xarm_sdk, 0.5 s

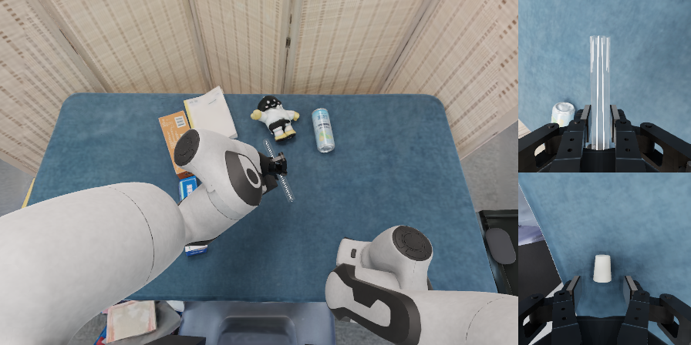R 273 -260 28, -15 4 -99, 94 -30 -15, 44. L 523 -41 162, 23 -53 -82, -33 75 -57, 19. Camera 217 -11 868, 40 3 -92, 6 -100 0
right.set_servo_cartesian([273.3, -260.3, 28.3, -171.1, 0.1, 72.5])
right.set_gripper_position(443)
left.set_servo_cartesian([522.8, -41.0, 161.8, -145.0, -0.2, -156.4])
left.set_gripper_position(187)

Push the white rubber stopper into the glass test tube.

right.set_servo_cartesian([273.5, -260.7, 25.0, -171.1, 0.1, 72.6])
right.set_gripper_position(7)
left.set_servo_cartesian([522.8, -41.1, 162.0, -145.0, -0.2, -156.4])
left.set_gripper_position(1)
